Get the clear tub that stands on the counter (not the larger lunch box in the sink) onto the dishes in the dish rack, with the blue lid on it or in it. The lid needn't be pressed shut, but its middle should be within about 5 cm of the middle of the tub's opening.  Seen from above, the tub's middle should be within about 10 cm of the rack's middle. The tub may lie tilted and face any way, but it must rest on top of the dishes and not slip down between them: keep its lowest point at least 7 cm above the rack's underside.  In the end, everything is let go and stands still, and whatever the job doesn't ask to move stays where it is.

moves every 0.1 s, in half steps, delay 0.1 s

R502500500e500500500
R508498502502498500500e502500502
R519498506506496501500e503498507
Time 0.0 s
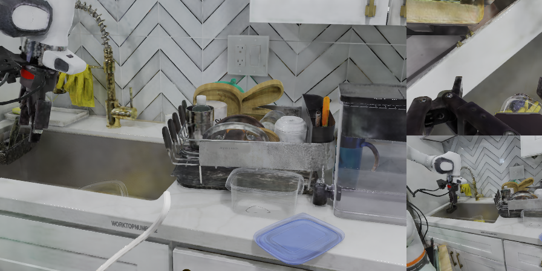C519 R402584482471596500445483582087e360487383

R533496508512492502500e506496511
R549492511516490503500e509494516
R562490514521488506500e512494521
R574486516526486505500e517492526
R586484519527484505500e521490530
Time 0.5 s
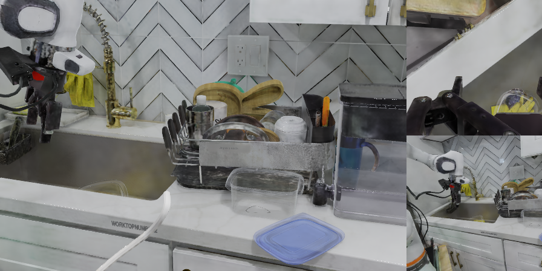C519 R408583482471595505441478577087e361487384

R596482519532484504500e524490533
R607482517535482501500e528490534
R618482511537482497500e532490535
R628482502538480495500e534490533
R636482494538480491500e538490534
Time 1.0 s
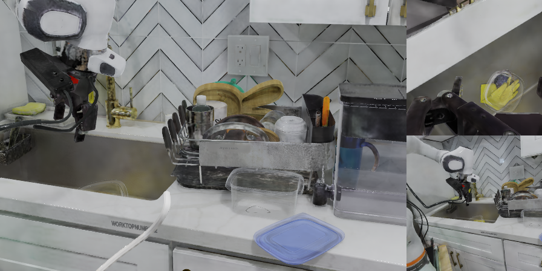C519 R426581482470593520433464565087e364486388

R643482485537480487500e541490532
R649484476538480483500e541492530
R654484465537482479500e543492529
R655486455536482474500e544494527
R656486443532482470500e544494523
